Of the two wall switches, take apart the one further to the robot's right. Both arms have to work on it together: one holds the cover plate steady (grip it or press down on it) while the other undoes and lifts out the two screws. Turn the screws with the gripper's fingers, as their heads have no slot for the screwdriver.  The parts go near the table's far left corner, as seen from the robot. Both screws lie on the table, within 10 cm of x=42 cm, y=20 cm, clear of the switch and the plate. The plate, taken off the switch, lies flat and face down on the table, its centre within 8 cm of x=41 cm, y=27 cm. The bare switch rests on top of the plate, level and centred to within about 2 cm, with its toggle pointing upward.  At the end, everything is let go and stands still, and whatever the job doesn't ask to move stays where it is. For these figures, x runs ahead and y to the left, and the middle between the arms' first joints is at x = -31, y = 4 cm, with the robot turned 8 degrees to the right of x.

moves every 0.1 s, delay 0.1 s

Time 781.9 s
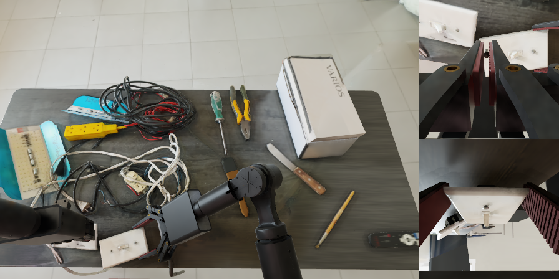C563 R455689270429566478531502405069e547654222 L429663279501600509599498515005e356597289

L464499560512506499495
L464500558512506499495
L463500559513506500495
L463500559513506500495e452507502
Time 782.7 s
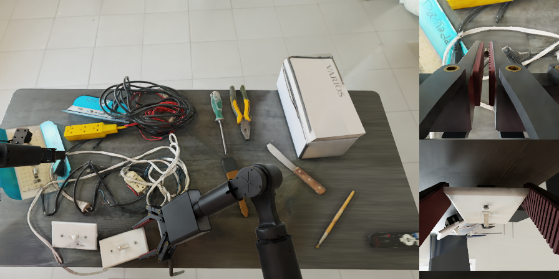C563 R455689270429566478531502405069e547654222 L401662328508590543600494492005e316599293

L462500558512506500495e448505485
L462501558512506500495e450507481
L461503556512505499495
L461501557512505499495
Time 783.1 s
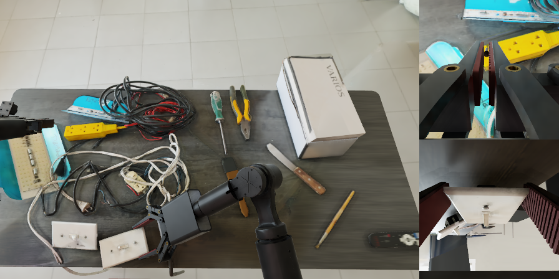C563 R455689270429566478531502405069e547654222 L387662352515580558598496480005e296599287

L460501558512506500495
L463510556511506500495
L466520554511505500495e476510478
L478537538507503500495e492522483
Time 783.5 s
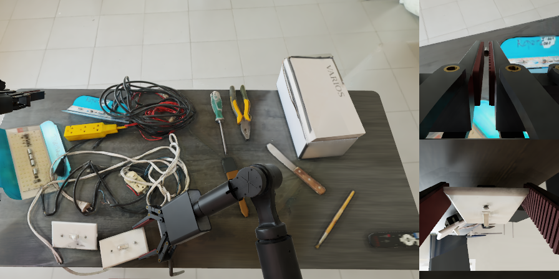C563 R455689270429566478531502405069e547654222 L373665376521569569596500471005e283599280

L490553520
L498546509
L502534504
L502524501
